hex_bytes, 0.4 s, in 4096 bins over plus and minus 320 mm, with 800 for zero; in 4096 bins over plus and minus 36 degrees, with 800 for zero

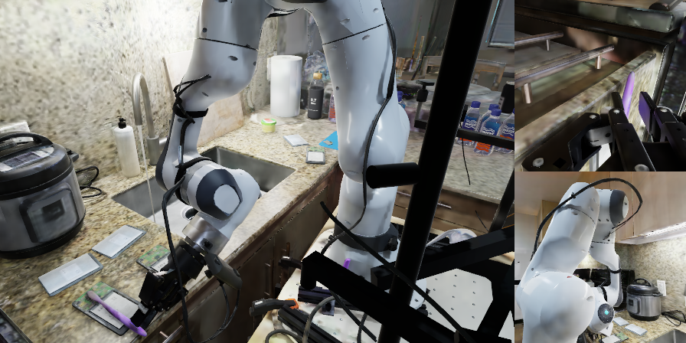R -220 554 440, -59 55 -59, -26 -82 -51, 22. Camera 577, 0 47 88, 100 0 0

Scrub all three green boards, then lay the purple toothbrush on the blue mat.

7AF8497BAB6C7F371ABF3
